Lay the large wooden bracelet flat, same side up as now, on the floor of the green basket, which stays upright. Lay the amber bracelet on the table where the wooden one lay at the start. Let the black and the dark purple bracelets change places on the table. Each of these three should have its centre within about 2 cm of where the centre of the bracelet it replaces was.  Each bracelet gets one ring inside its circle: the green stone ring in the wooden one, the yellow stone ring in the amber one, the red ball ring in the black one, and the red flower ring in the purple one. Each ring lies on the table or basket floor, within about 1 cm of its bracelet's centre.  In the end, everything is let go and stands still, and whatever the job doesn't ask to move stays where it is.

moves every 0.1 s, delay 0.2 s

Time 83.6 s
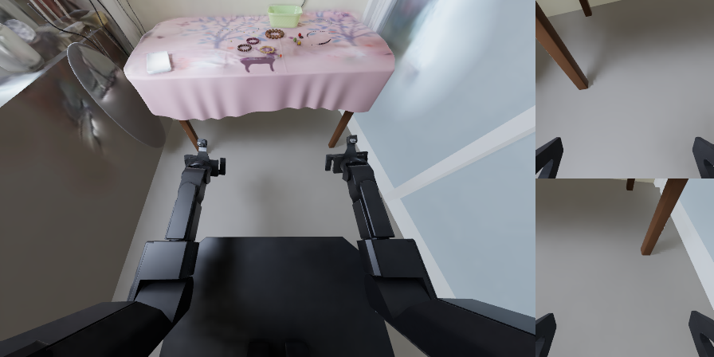C560 R577620346510553584599484498099e584602229 L441624345492555583599515499099e433603228

R499462503e492439499 L502464503e507439499
R500469504e491443499 L502470503e509442499
R500468503e491439499 L502469503e509438499
R500471503e491442499 L502472502e509441499
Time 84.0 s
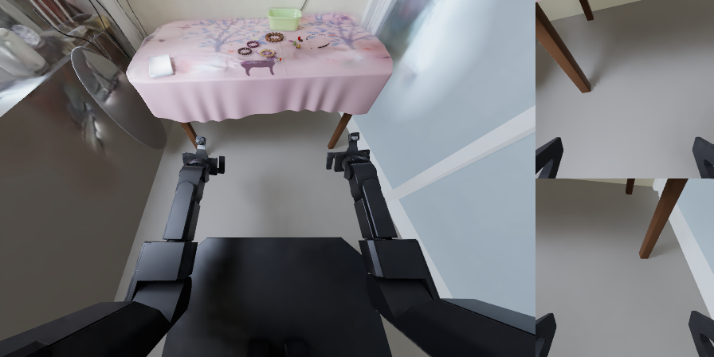C560 R577617345510552585599484498099e585602229 L441621344492555583599515499099e432602228

R500467503e491438499 L502468502e509437499
R500470503e491441499 L502471502e509440499
R500466503e491437499 L502467502e509436499
R500470502e491440498 L502470502e509439499
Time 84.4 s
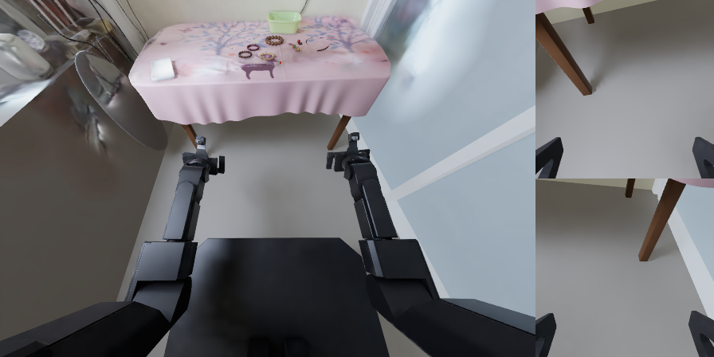C560 R577617346510552585599484498099e585602229 L441621344492555583599515499099e432602228

R500473503e491443498 L502473503e509442499
R500469503e490439499 L502469503e509438499
R500471502e491442499 L502473502e509441499
R500467503e490438499 L502468502e509437499
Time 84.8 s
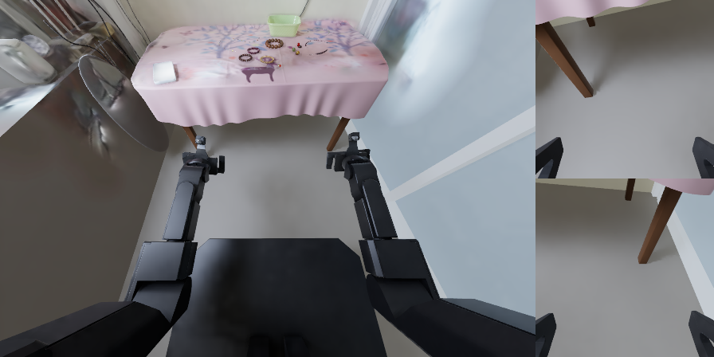C560 R577617346510552585599484498099e585602229 L441620345492555583599515499099e432602228

R500470502e490441498 L502471502e509440499
R500466503e490437499 L502467502e509436499
R501470502e491440499 L502470502e509439499
R500473503e490443498 L502473503e509442499
